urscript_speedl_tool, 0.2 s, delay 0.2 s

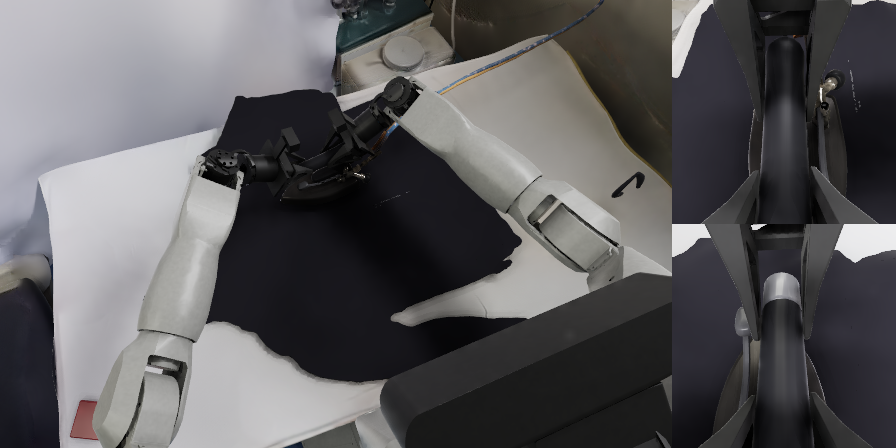R -18 860 510, -75 54 -38, -43 4 90, 32. L -72 854 483, 73 57 36, 45 0 -90, 31. Camera 992, 0 93 37, 100 0 0

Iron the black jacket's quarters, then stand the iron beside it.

speedl(in_tool([0.052, 0.007, 0.073, 0.04, 0.04, -0.03]), a=5) # right
rq_move(255) # right
speedl(in_tool([-0.049, -0.011, -0.068, 0.04, -0.04, -0.05]), a=5) # left
rq_move(255) # left
